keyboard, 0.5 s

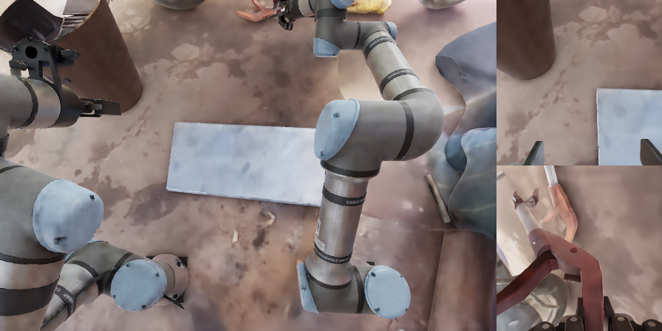R 95 699 836, -49 66 57, -4 63 -77, 20. L -339 501 312, 0 88 48, 100 1 -1, 88. Camera 920, -1 94 34, 100 1 0

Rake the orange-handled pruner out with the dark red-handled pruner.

R> d1 f10 w28 k4 x20
